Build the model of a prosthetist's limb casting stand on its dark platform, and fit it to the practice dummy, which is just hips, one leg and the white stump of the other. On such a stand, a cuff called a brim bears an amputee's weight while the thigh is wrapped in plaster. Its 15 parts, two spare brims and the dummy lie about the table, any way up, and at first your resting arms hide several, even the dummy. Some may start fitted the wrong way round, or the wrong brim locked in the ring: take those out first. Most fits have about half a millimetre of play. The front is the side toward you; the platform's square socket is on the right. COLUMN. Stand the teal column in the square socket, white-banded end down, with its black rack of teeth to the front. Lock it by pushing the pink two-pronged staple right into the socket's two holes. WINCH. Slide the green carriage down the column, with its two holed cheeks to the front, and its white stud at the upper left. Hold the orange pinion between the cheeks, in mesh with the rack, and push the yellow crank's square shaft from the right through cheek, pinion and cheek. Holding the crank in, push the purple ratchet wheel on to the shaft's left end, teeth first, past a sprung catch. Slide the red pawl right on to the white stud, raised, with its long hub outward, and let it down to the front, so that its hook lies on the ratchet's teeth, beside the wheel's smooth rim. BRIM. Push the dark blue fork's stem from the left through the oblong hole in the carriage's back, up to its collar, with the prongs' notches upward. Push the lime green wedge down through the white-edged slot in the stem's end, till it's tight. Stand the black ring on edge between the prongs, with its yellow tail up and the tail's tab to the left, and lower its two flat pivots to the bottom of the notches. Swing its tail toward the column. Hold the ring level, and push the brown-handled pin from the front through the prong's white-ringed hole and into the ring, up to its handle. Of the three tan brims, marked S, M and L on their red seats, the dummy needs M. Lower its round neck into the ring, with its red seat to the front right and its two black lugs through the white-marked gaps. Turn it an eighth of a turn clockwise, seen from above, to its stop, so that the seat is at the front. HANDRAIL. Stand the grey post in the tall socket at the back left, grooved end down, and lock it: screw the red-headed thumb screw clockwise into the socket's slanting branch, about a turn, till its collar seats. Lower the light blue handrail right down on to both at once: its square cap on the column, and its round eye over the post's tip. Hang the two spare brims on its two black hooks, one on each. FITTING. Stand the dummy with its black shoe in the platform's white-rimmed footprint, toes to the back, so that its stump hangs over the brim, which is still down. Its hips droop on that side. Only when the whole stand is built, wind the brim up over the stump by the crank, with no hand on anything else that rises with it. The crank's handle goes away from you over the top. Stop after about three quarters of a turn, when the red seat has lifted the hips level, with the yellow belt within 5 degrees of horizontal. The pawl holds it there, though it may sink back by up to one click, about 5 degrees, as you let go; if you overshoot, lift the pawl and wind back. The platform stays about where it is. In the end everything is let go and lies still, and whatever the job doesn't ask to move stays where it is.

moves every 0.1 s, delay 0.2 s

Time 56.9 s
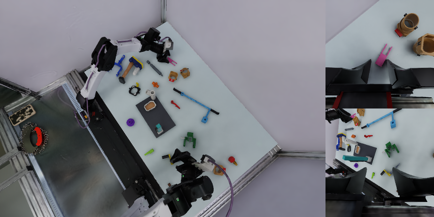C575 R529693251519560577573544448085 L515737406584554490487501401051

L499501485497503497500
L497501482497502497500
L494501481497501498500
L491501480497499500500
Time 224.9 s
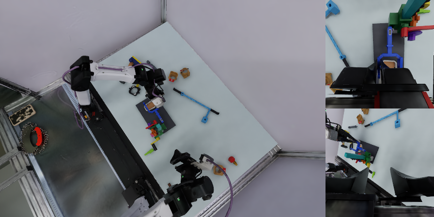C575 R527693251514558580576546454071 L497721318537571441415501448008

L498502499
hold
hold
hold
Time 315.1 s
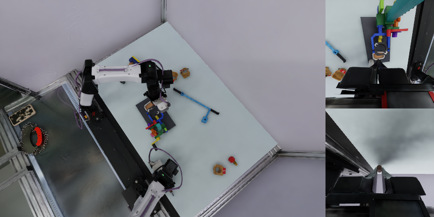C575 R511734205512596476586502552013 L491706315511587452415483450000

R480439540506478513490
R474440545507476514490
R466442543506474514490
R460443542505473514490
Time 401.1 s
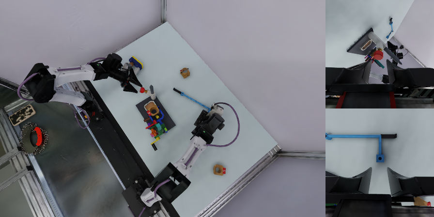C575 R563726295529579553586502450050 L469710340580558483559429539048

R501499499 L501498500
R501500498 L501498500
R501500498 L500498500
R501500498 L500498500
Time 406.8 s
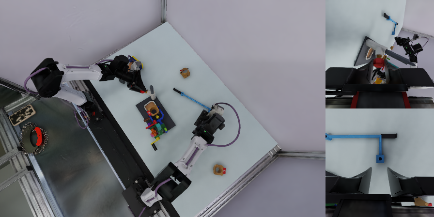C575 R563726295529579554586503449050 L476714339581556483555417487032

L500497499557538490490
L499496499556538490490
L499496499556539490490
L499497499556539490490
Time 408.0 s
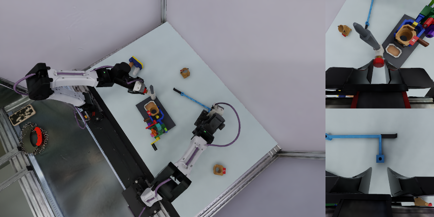C575 R563726295529579553586503449050 L478714338580557483464524410032

L497500499554537490490
L497500500555537490490
L497500500555537490490
L497500501548532491490
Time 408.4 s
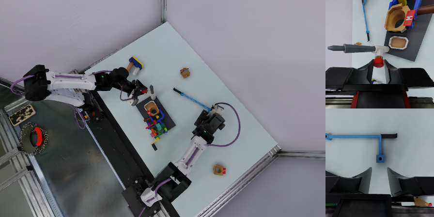C575 R563726295529579553586503449050 L478714338580557482443564449032

L497499501541527493490
L498499500527518495490
L498498499517511497490
L498498500509505498490
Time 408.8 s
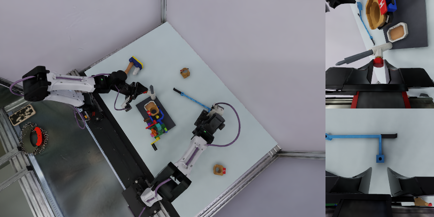C575 R563726295529579553586503449050 L478715337580557482442581498032

L498498500505503499490
L498498500503502499490
L498498500
L498498500
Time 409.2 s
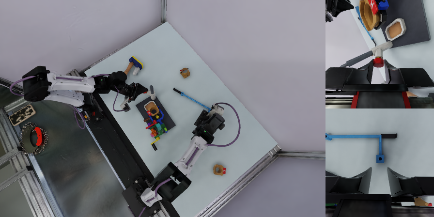C575 R563726295529579553586503449050 L478715337580558483443582510032

L498498500
L498498500
L498498500
L499499500
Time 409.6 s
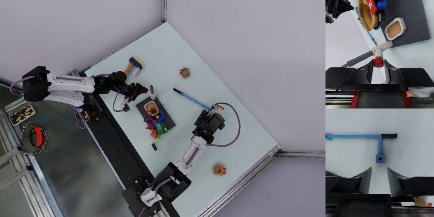C575 R563726295529579553586503449050 L478715337580558483443582512032

L500500500500500499490
L500500500500500499516
L500500500500500500516
L500500500500500500515
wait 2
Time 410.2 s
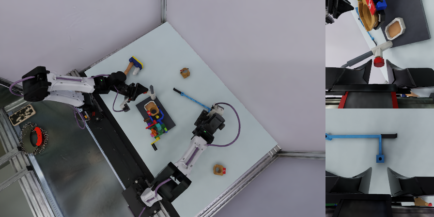C575 R563726295529579553586503449050 L478715337580557483444582512046

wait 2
L501500500492495502500
L501499500485490503500
L501499500475483505500
L503497500468478506500
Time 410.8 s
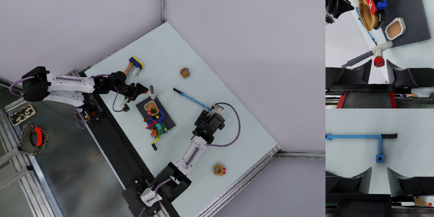C575 R563726295529579553586503449050 L477715337580557483444582510047

L505494502459471508500
L505492504452466509500
L504495504444461511500
L502500503438457513500
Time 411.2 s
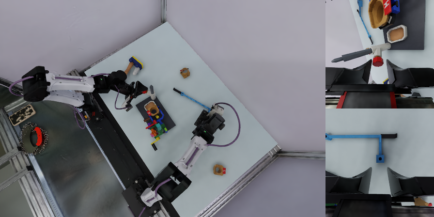C575 R563726295529579553586503449050 L477715338580557483440577477047

L501502502432454514500
L501501499429453514500
L502499497426452513500
L503498495425451513500
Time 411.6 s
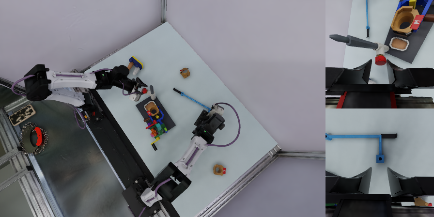C575 R563726295529579553586503449050 L477715340580558485455543422047

L504496495425451512500
L505495495427452511500
L506493496431454510500
L507492498435456510500
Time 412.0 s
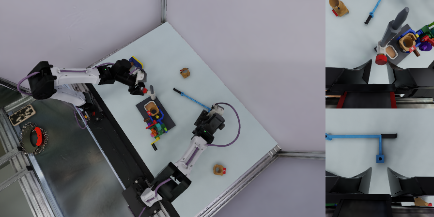C575 R563726295529579553586503449050 L476717340579559485498478403047

L508491500442459508500
L508492502447462507500
L508493503455468506500
L506496501461473505500
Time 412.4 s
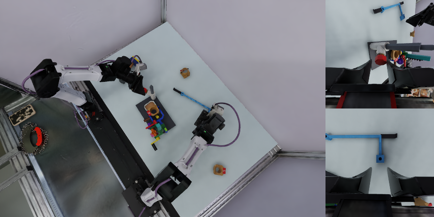C575 R563726295529579553586503449050 L476716339579559483538431439047

L504499498469481504500
L503499498477486502500
L503499499485492501500
L503499499491495500500
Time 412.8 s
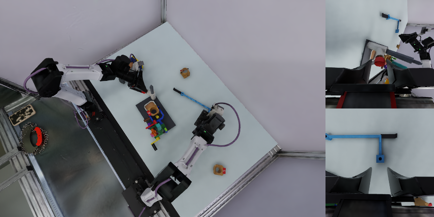C575 R563726295529579553586503449050 L477715339580558485555420477047

L503500499495498499500
L502500499496499499500
L502501499
L502501499
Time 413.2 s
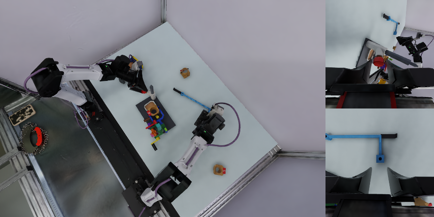C575 R563726295529579553586503449050 L477715339580558485557419486047

L501501499
L501501500
hold
hold
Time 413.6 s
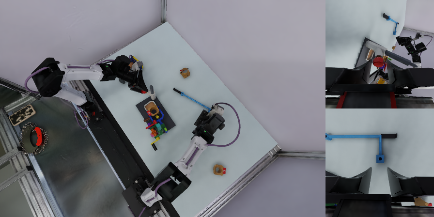C575 R563726295529580553586503449050 L477715339580557484556418488047

hold
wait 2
L500501500494496501500
L500501500488491503500
L500501500482487504500
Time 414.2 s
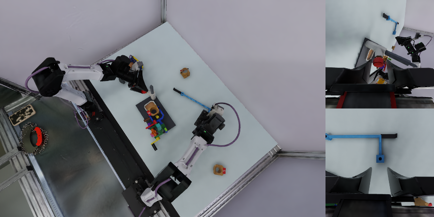C575 R563726295529580553586503449050 L478715339581557483556418489047

L500502499478485505500
L500501500481486504500
L500500500484489503500
L500499500490493502500
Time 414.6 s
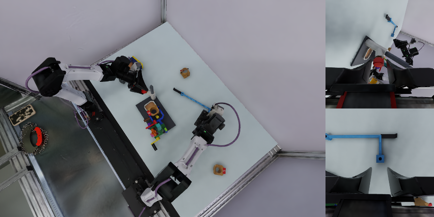C575 R563726295529580553586503449050 L477715339580557484559420507047

L501498501494496500500
L501499500497498500460
L500500500499499500460
L500501500499499500465
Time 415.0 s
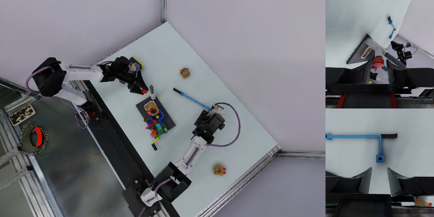C575 R563726295529580553586503449050 L478715339580557484559422520041

L500501500500499500469
L500500500500500500469
L500500500500500501469
hold
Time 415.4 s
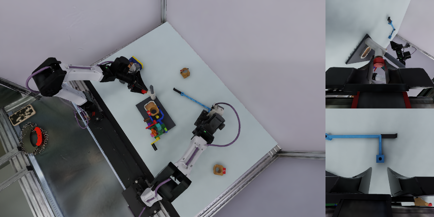C575 R563726295529580553586503449050 L478715339581557484559422521032

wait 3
L500500500505503500490
L500500500510507499490
L501500500517511497490
L501500500522515496490
L501500500525517496490
L501500501527518496490
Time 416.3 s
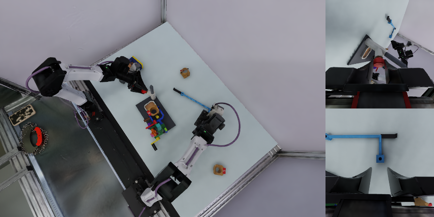C575 R563726295529580553586503449050 L478715339581556484558420513032

L501500501528518496490
L501500502528518496490
L501500502528518496490
L501500502529518496490
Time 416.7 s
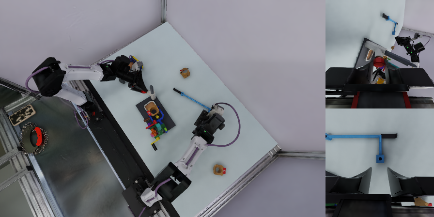C575 R563726295529580553586503449050 L478715339581556483554417487032

L501500502529518496490
L501500502529517496490
L501500502529517496490
L501500502530517496490
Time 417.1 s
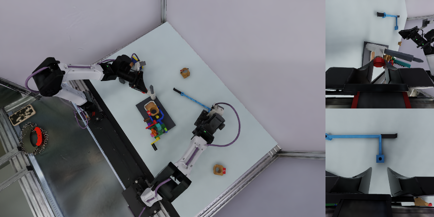C575 R563726295529580553586503449050 L478715339581555482545420460032

L501500502530517496490
L501500502530517496490
L501501502530517496490
L501501502530517496490
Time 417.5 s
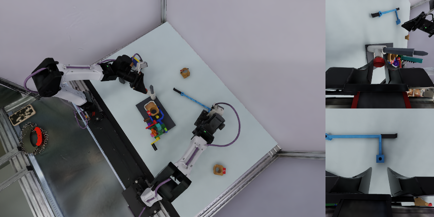C575 R563726295529580553586503449051 L478715339581555482533430436032

L501501502530517496490
L501501502530517496490
L501501502530517496490
L501501502530517496490
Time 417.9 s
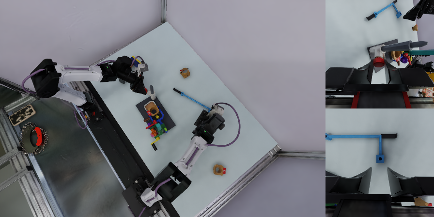C575 R563726295529580553586503449051 L478715339581555482518446418032

L501501502530517496490
L501501502530517496490
L501501502530517496490
L502501502530517496490
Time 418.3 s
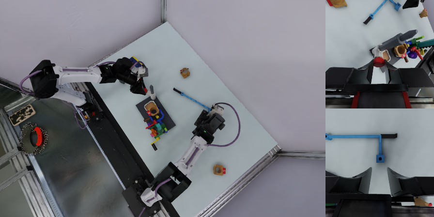C575 R563726295529580553586503449051 L479715338581556482501467406032

L502501502530517495490
L501502502530517495490
L501502502527516495490
L501502503524514495490
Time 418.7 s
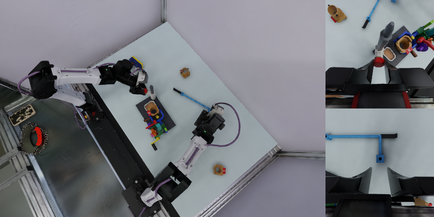C575 R563726295529580553586503449051 L479715338580557482485490402032

L501502503522512496490
L501502503521511496490
L501502503521511496490
L502502503520511496490
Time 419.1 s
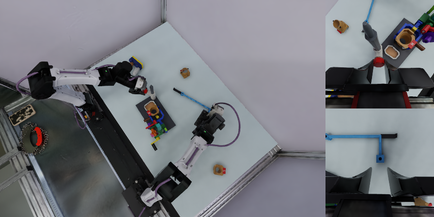C575 R563726295529580553586503449051 L479715338580557481471509405032

L502502503520510495490
L502501503520510495490
L502502503520510495490
L502502503520510496490
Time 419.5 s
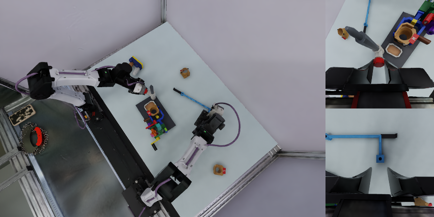C575 R563726295529580553586503449051 L479715338580558481462523410032

L502502503520510496490
L502502502520510496490
L502502503520510495490
L502502503520510495490
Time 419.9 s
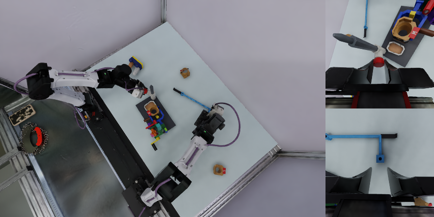C575 R563726295529580553586503449051 L479715338579558481454536419032

L502502503520510495490
L502501503520510495490
L502502503520510496490
L502502503519510496490
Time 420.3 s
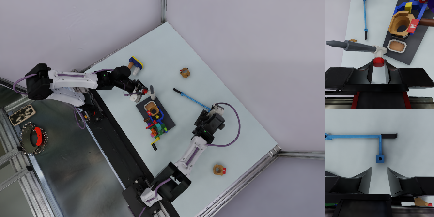C575 R563726295529580553586503449051 L479715337580558481448549430032

L502502503519510496490
L502502502519510495490
L502502502520510495490
L502501502520510495490
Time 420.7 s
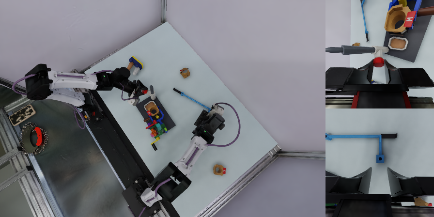C575 R563726295529580553586503449051 L479715337579558481443559443032

L502501503520510496490
L502502502519510496490
L502501502519510496490
L502501503519510495490
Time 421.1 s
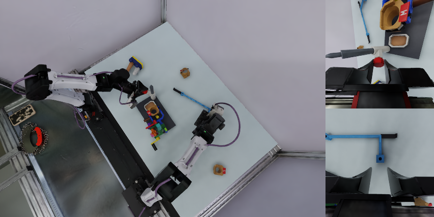C575 R563726295529580553586503449051 L479715337579558482440568458032

L502501503519510495490
L502501502519511495490
L502501502519511495490
L502501502519510495490
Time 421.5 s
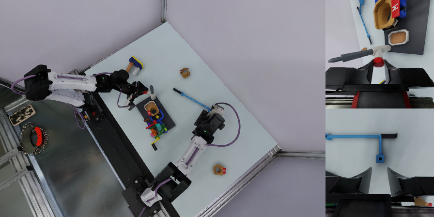C575 R563726295529580553586503449051 L479715337579558482439575474032

L502501502519510495490
L502501502519510495490
L502501502515508496490
L502501503511505497490
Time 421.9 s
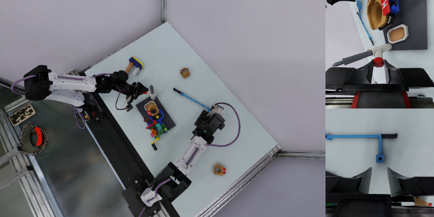C575 R563726295529580553586503449051 L479716337580558482440580491032

L502501502507502498490
L502501501505501498490
L502501501504501498490
L502501502504500498490
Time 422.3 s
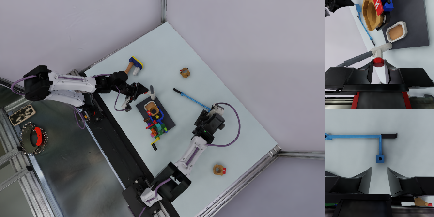C575 R563726295529580553586503449051 L479716337579558482441581500032

L502501502504500498490
L502501502504500499490
L502501503504500499490
L500500501502500499490
L499500499500500500490
hold
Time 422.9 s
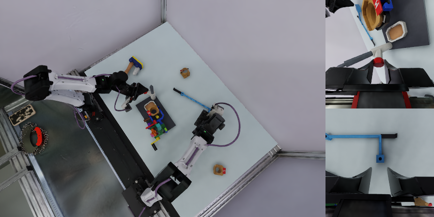C575 R563726295529580553586503449051 L479716337579558482441581501032

hold
L499500498501500500517
L499500498501500499517
L499500499501500500516
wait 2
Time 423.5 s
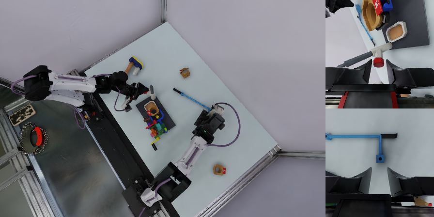C575 R563726295529580553586503449051 L479716337579558482441581501046

hold
hold
L500498500494496500500
L501499499487492502500
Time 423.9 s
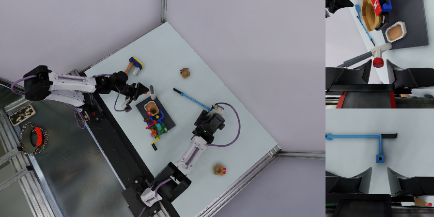C575 R563726295529580553586503449051 L478716337579558482441581502047

L501499500474482505500
L502498502463474507500
L504496504451465510500
L506493505443459511500
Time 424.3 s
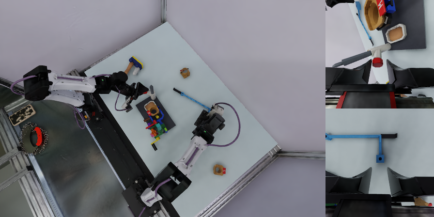C575 R563726295529580553586503449051 L478716337579558482440579487047

L506497504437456513500
L503501504433454514500
L501502503437457513500
L501500499440461511500
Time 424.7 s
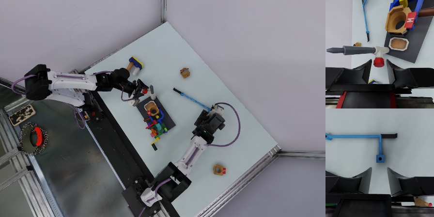C575 R563726295529580553586503449051 L479715338580557484448554434047

L503497496452471508500
L505495496462478505500
L506494496475487503500
L506494496484493501500
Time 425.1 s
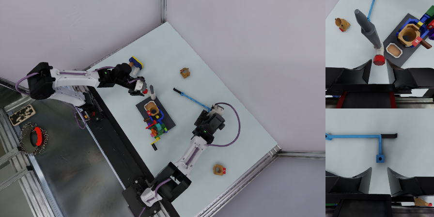C575 R563726295529580553586503449051 L478717339580559486476509403047

L506493498491497500500
L506493500494499499500
L507493500496500499500
L507492500496501498500
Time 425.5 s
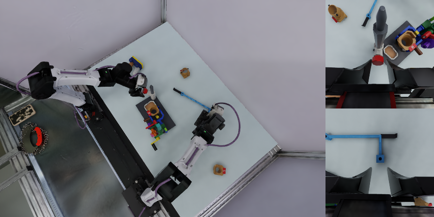C575 R563726295529580553586503449051 L477717338579559485485495401047

L506493501497501498500
L503496501
hold
hold
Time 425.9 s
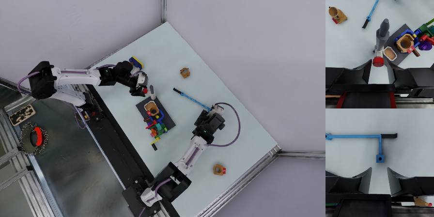C575 R563726295529580553586503449051 L479715338580557483485492401047

hold
hold
hold
hold
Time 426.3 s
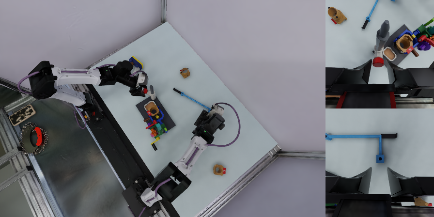C575 R563726295529580553586503449051 L479715338580557482485491402047

L500501502
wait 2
L501500500501500500460
L501499500501500500460
L501499500501500500464
L501499500501500500469
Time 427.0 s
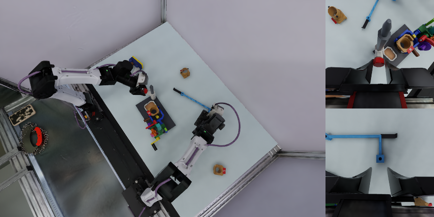C575 R563726295529580553586503449051 L479716338580557482485490402034

L501500500501500500469
L501499500501500500469
hold
hold
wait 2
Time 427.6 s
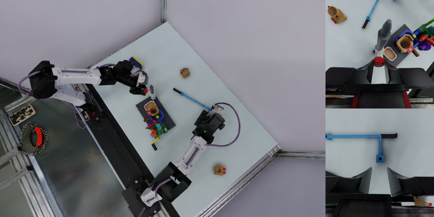C575 R563726295529580553586503449051 L479716338580557482485490402032

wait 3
L501500501504502499490
L501500501507504498490
L501500501510506497490
L501500501513508497490
L501500502515509496490
